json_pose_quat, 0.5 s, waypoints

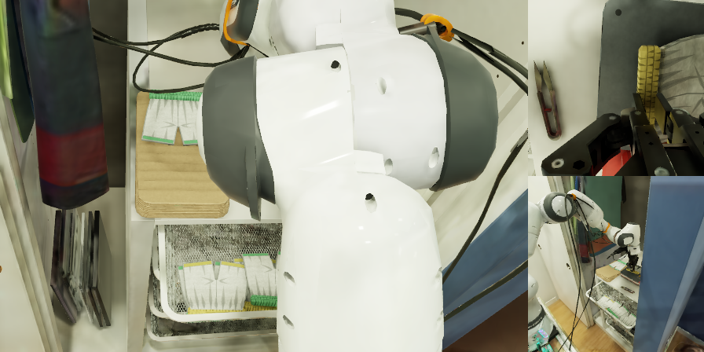R 661 -84 88, -1 -4 -100, 100 9 -1, 17. Camera -10 184 885, 55 -22 -81, -9 -98 20
{"arm": {"position": [0.661, -0.084, 0.088], "rotation": [0.009, 0.673, 0.739, -0.018], "gripper": 0.017}}

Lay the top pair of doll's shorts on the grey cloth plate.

{"arm": {"position": [0.639, -0.077, 0.073], "rotation": [-0.004, 0.672, 0.741, -0.001], "gripper": 0.000}}
